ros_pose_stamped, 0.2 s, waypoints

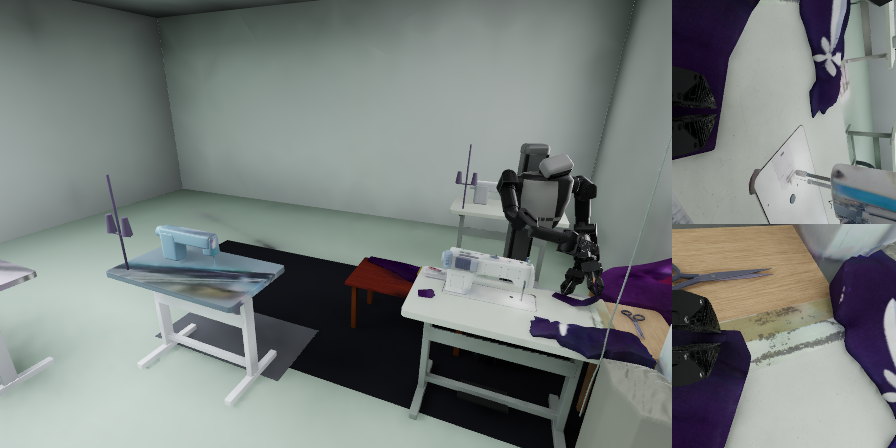R 557 97 105, 54 9 -84, -54 -72 -43, 9. L 438 7 32, 59 -64 -49, -74 -68 0, 4. Camera 2268 -1111 1077, -94 -7 -34, -8 100 0
right_pose: {position: {x: 0.5567, y: 0.0967, z: 0.1053}, orientation: {x: -0.894, y: 0.344, z: -0.246, w: 0.146}}
right_gripper: {position: 0.0090}
left_pose: {position: {x: 0.4375, y: 0.0067, z: 0.0318}, orientation: {x: 0.790, y: -0.349, z: 0.463, w: 0.202}}
left_gripper: {position: 0.0045}

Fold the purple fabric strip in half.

right_pose: {position: {x: 0.5734, y: 0.1140, z: 0.1013}, orientation: {x: -0.893, y: 0.289, z: -0.289, w: 0.187}}
right_gripper: {position: 0.0000}
left_pose: {position: {x: 0.4458, y: 0.0033, z: 0.0338}, orientation: {x: 0.788, y: -0.349, z: 0.464, w: 0.204}}
left_gripper: {position: 0.0043}
